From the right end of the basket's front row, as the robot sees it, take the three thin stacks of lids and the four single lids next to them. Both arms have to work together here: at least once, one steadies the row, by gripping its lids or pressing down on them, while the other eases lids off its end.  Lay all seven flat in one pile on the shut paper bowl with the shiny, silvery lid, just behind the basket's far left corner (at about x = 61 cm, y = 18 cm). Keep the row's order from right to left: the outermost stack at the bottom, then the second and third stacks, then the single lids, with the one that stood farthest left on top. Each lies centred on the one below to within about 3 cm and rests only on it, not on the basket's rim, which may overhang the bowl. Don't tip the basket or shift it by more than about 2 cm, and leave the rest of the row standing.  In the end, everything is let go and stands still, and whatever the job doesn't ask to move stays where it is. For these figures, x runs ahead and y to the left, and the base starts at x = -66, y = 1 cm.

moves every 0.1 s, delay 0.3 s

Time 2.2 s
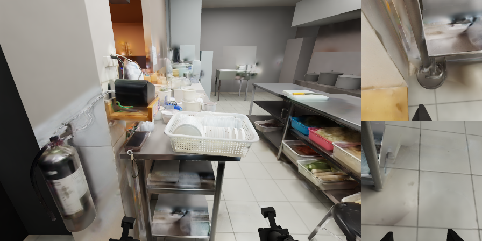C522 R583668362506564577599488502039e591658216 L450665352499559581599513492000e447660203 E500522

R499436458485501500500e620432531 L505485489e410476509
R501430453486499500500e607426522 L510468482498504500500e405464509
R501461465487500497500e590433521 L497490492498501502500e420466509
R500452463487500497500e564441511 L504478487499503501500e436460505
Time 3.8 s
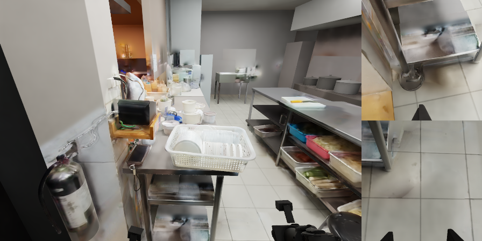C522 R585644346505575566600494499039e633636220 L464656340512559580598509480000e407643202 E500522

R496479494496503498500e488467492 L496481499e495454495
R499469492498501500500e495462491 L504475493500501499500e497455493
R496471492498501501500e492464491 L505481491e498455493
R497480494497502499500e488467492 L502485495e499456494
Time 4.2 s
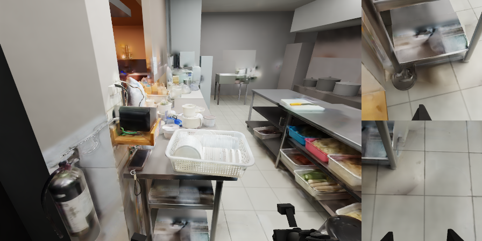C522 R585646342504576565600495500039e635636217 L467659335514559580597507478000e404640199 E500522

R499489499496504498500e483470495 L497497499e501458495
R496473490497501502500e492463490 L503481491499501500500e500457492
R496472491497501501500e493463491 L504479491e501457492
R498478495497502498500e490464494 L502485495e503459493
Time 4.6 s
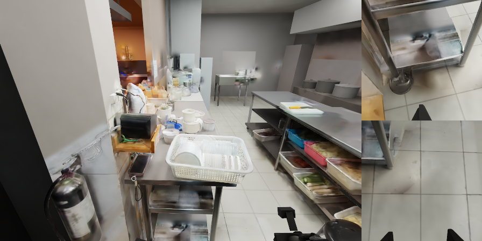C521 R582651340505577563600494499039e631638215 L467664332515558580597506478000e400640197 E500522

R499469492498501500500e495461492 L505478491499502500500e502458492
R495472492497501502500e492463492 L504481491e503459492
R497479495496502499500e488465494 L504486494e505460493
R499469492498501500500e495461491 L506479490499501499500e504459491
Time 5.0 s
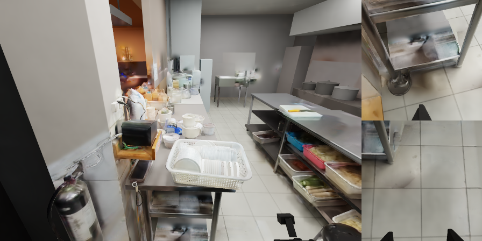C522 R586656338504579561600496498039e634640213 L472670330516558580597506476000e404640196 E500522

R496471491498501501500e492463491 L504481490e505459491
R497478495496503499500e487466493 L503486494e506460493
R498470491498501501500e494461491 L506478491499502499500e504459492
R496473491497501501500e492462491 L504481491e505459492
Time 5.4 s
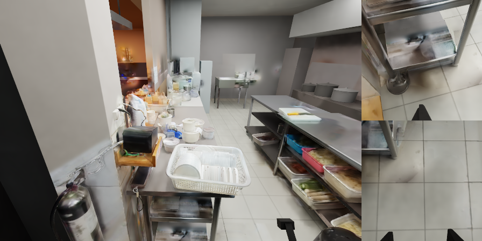C522 R584658334504581559600498496039e629641209 L474673328520558579596505472000e400640197 E500522

R496479495496502498500e489465494 L504486494e507461494
R498470492498501500500e495460492 L505478490499501499500e505459492
R497471492498501501500e492462492 L504481490e505460493
R497477496496503499500e489464495 L504486494e507461495
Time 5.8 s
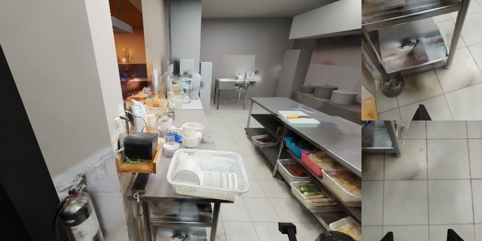C522 R582662332504582557600499495039e626642206 L475677327524557579595504468000e397641197 E500522

R497470491497501501500e495460492 L506478490499502500500e505459493
R496472491497501501500e493461492 L504480492e506460494
R497478495496502498500e489464495 L505485495e507461495
R499469492498501500500e495460492 L506478490499501499500e505459493
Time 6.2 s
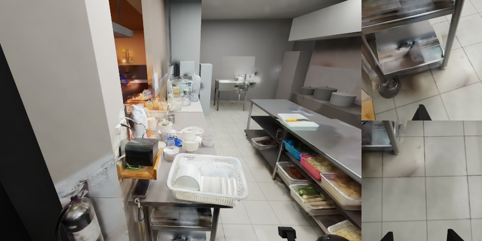C522 R583663330503583555600499496039e629640206 L479679323523557579595504469000e403638192 E500522

R497471492497501501500e492462492 L505480491e506460494
R497477496496502499500e488464495 L503485495e507461495
R498470491497501501500e494460492 L505478490499501499500e505459494
R498471492498502501500e491462492 L504480491e506460494
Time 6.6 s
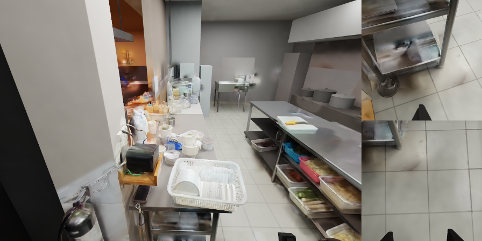C522 R583666329502585553600501496039e628641205 L481684322526557578594503467000e403640193 E500522

R497478496496503498500e487465495 L504485494e508462496
R497471491497501500500e494460492 L506478491499502500500e505460495
R495472491497501501500e493461493 L505480491e506460495
R499476496496502498500e489463496 L504485495e508462497
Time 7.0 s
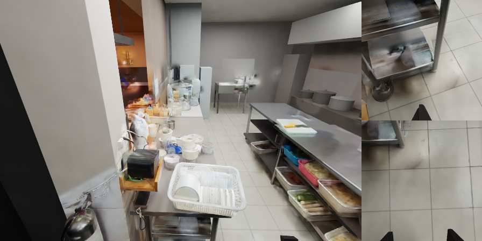C522 R583666326502586551600501494039e626639201 L484685319529556578593502464000e403637191 E500522

R502492496496503497500e489474496 L507491489499501500500e507471494
R503496494497503499500e490483493 L517487479499502500500e506479490
R502497492 L526480474499504499500
R501500493 L517488482
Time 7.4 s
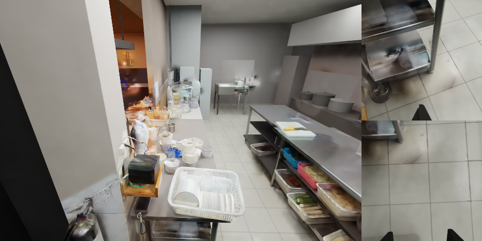C522 R582674323502588548600501494039e625642199 L485692315529556577593502463000e405640188 E500522

R503501493e518486498 L513491484499502500500
R505501493e527480500 L515489480499502501500
R508502492 L521486476499503500500
R506501494500501499500 L516491481
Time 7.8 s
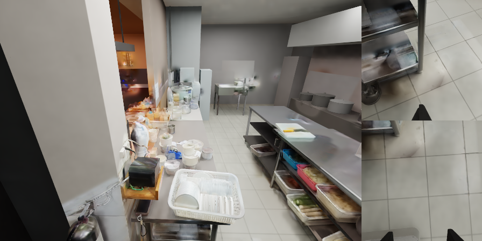C522 R584679322503589546600501492039e626642199 L496690309534556576591500459000e407640187 E500522

R501501495e523481505 L510494486499501500500
R500501495e529477508 L509495488500502501500
R505499496e531475509 L509494488
R510494501502500497500 L508495489
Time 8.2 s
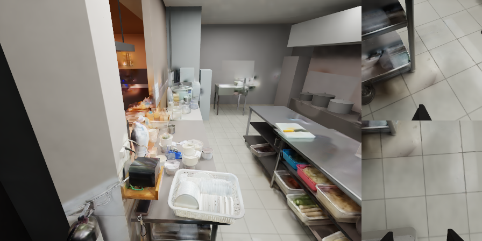C522 R586681320504589546600500491039e634637199 L503685302537556574590500455000e408640184 E500522

R504494502 L505497492499501500500
R498497499e513488506 L505498493
R498498499e516485508 L504499494
R502496500 L504499494
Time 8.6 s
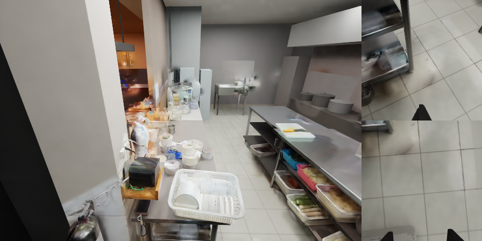C522 R589682318505589545600499490039e642630201 L506683298538556574589501454000e408639183 E500522

R505492505 L504499493
R500495502 L504498493499501500500
R498497500e509490506 L502500495
R498496500e509490506 L499501498
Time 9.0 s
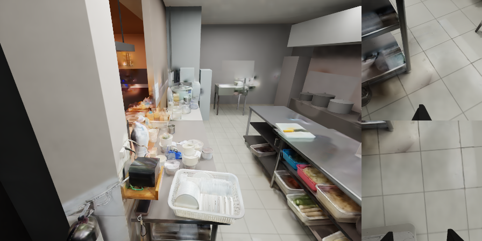C522 R589683316505589545600499490039e646627203 L509682296539555574588501453000e409639182 E500522

R500495502 L498502499
R501492505 L499502499e504499496
R498494503 L499502499
R498495502 L499503498
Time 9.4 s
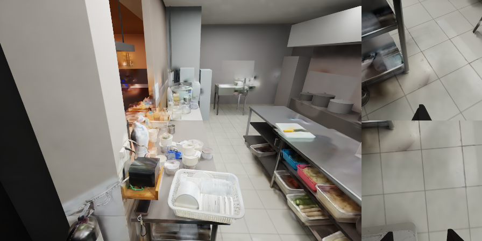C522 R589684315505589544600499490039e648625204 L510681295540555573588501452000e409639181 E500522

R498496501
R498497501
R499498501
R500498501
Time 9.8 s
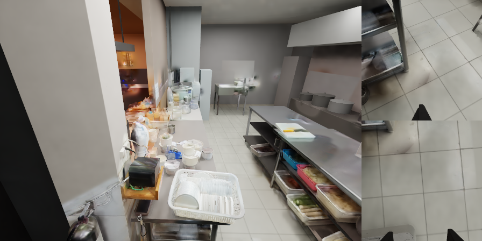C522 R589683316505589545600499490039e649624204 L510681294540556573588501452000e409639181 E500522

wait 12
L500498501
hold
L500498500
hold
E458653
E458653
E478609
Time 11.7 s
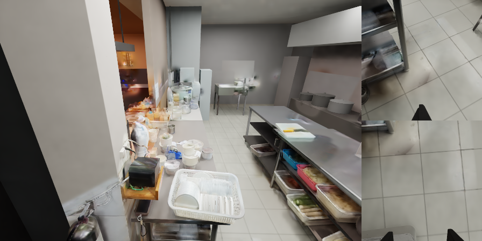C522 R589682317505589546600499490039e648625204 L510681294540556573588501452000e409639181 E499526

E499535
hold
hold
B505501500
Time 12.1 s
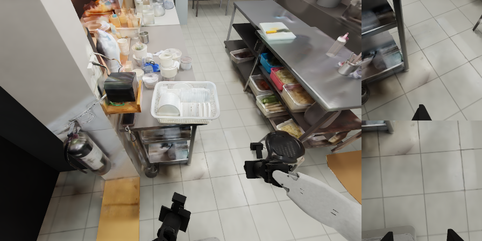C552 R577678319499589546600499503039e651620215 L501676286530556577593501464000e417634161 E492552

B509502500
B514503499
B517505499
B519505499
B519506499
B519505499
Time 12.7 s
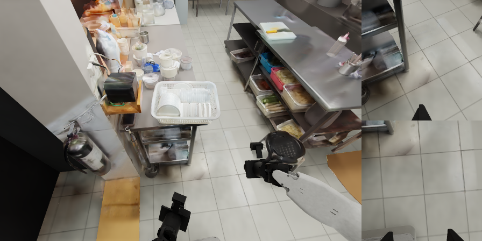C552 R577678319499589546600499503039e650620215 L501677287530556577593501464000e417634161 E492553

B519505499
B519505499
B519506499
B519506498
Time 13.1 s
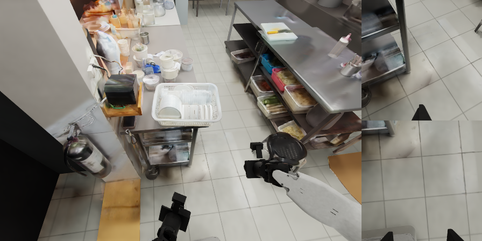C552 R574677321499589546600499503039e648619217 L499676289530556577593501463000e414633164 E492553

B519506499
B519505499
B519505499
B519505498
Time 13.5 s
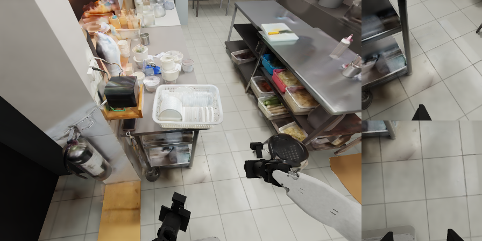C552 R573678320500589546600499503039e646620215 L497677288530556577593501463000e412634162 E492553

B519506498
B519506499
B519506499
B519505499
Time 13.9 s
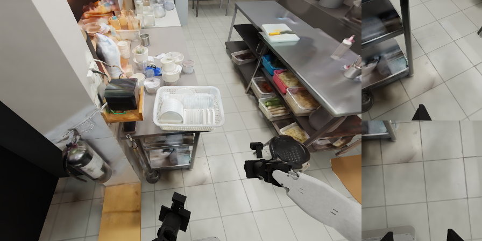C552 R576675321499589546600499504039e651617218 L501674288529556578594501465000e418632161 E492553

B519505499
B519505498
B519505498
B519506499
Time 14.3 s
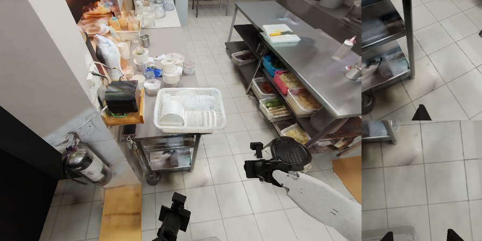C552 R575676323499589546600499504039e649618220 L500675290529556577593501464000e416633164 E492553

B519506499
B519506499
B519505499
B519505498
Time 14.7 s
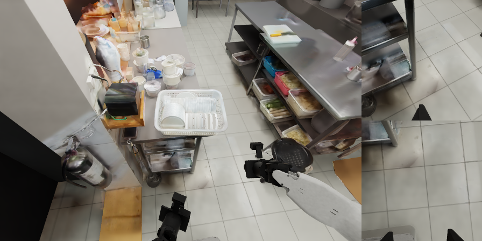C552 R577677322499589546600499504039e651619218 L502676288529556577593501464000e418634162 E492553

B519505498
B519506498
B519506499
B519506499
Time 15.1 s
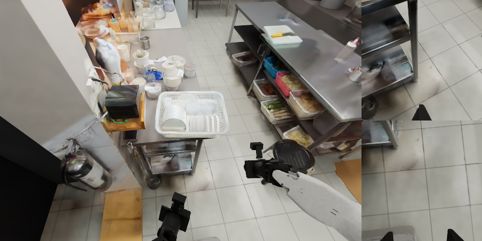C553 R578676320499589546600499503039e652618216 L503675288530556577593501464000e418633162 E492553

B519505499
B518505499
B518505499
B518505499
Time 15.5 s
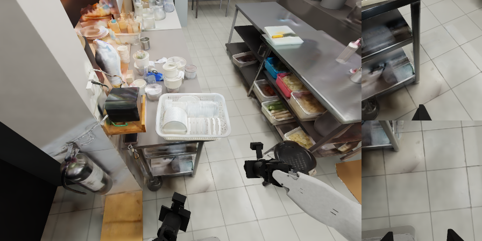C552 R577673323499589546600499503039e651615219 L502672291530556577593501463000e417630166 E492553

B519506499
B519506498
B519506498
B519505498
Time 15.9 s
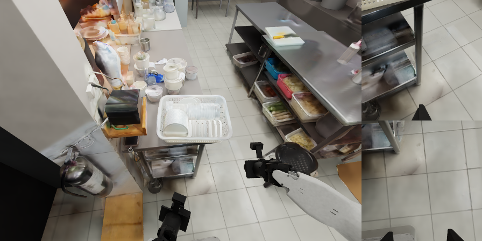C552 R578675324499589546600499504039e653617220 L503674291529556577593501464000e419631165 E492553

B519505499
B519505499
B519506499
B519506499
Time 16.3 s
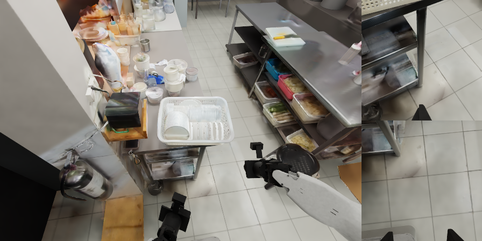C552 R572675321498589546600499505039e648617219 L498674287528556578594501465000e415632160 E492553

B519506499
B519505499
B519505498
B519505498
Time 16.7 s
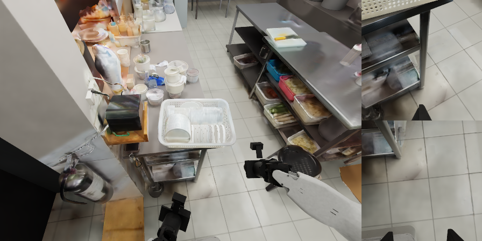C552 R575677324499589546600499504039e649619220 L500676291529556577593501464000e416634164 E492553

B519505499
B519506499
B519506499
B519506498
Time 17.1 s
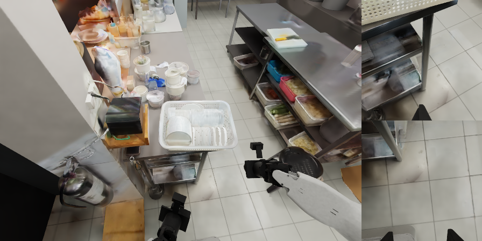C552 R575676322499589546600499504039e650618218 L500675289530556577593501464000e416632163 E492553

B519506498
B519505499
B519505499
B519505499
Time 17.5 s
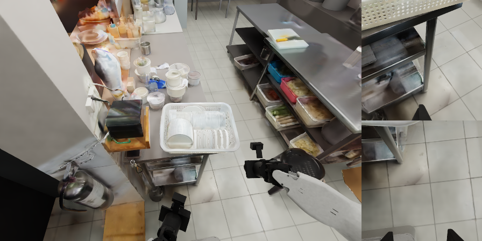C552 R574677321499589546600499503039e648619217 L498676288530556577593501464000e414634162 E492553

B519505499
B519506499
B519506498
B519506498
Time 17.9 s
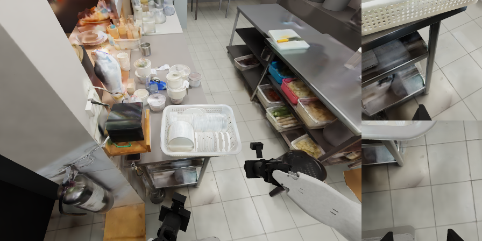C551 R576674324499589546600499505039e651616221 L501673291529556578594501465000e418631165 E492553

B519505499
B519505499
B519505499
B519506499
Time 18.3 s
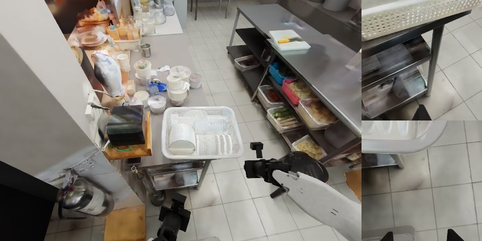C552 R577675323499589546600499504039e651617219 L502674290530556577593501464000e417632164 E492553

B519506499
B519506499
B519505498
B518505498
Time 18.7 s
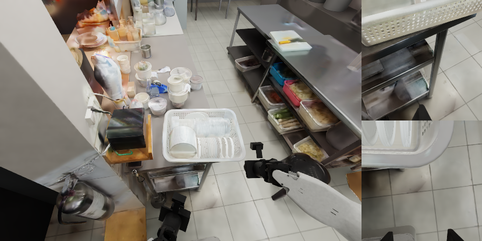C552 R576676322499589546600499504039e651618219 L501675289529556577593501465000e417633163 E492553

B518505499
B518505499
B519506499
B519506499
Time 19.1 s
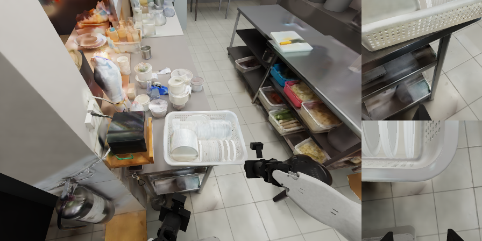C553 R580679322499589546600499504039e655621219 L505678289529556578594501465000e422636162 E492553

B519506499
B519506498
B519505498
B519505499
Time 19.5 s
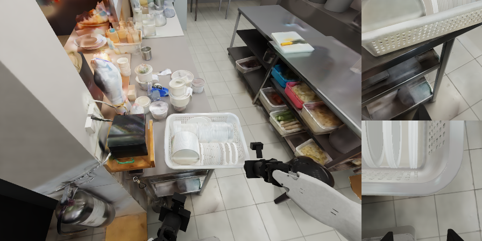C552 R578676321499589546600499504039e652619218 L502675289530556577593501464000e418633163 E492553

B519505499
B519505499
B519506499
B519506499
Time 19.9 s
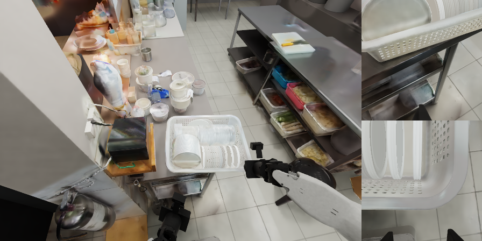C552 R577675322499589546600499505039e652617219 L502674288529556578594501465000e419632162 E492553

B519506498
B519506498
B519505498
B519505499
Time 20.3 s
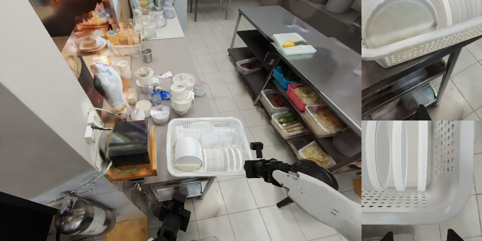C552 R576675321499589546600499503039e650617217 L501674288530556577593501464000e416632163 E492553

B519505499
B519505499
B519506499
B519506499
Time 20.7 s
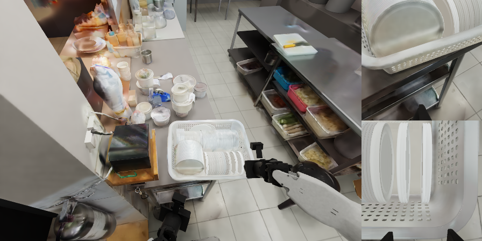C552 R580676319499589546600499505039e655618216 L505674286529556578594501465000e422632159 E492553

B519506499
B514504499
B509503499
hold
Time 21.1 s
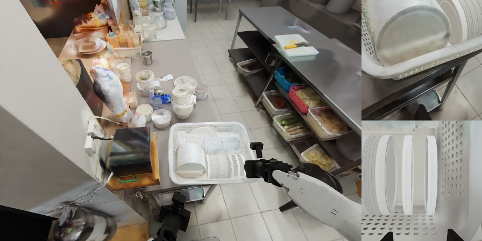C553 R576677319499589546600499503039e650619215 L501676287530556577593501464000e416634161 E492553

hold
hold
hold
hold
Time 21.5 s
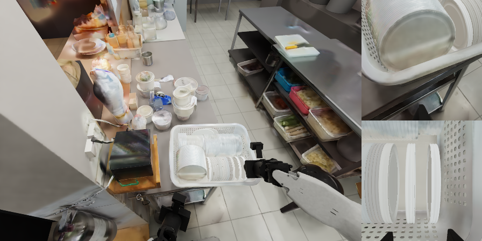C552 R574673319499589546600499503039e648615215 L499672287530556577593501463000e414630162 E492553

R504512500503500501485
R506522501505501501485
R510527498504501499492
R506519494
R505512498501500499500e494504489
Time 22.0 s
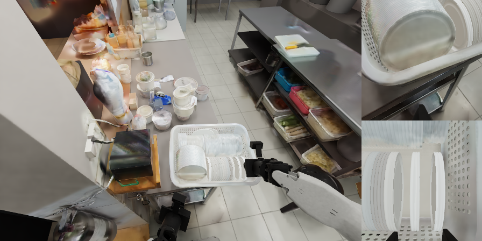C552 R574673321498586551600501503028e648615214 L499672287530556577593501463000e414630162 E492553

R504511500503501500500e492506487
R504514498
R501515493500500501500
R502510497
